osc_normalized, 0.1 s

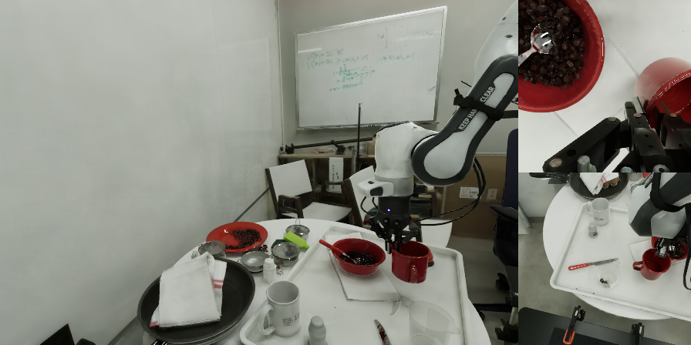R 452 -134 135, -4 2 -100, -99 17 5, 8. Camera 392 564 534, 56 -79 -25, -83 -56 -7

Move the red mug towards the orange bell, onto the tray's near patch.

[-0.068, -0.028, -0.048, -0.001, -0.001, 0.064, 1.00]
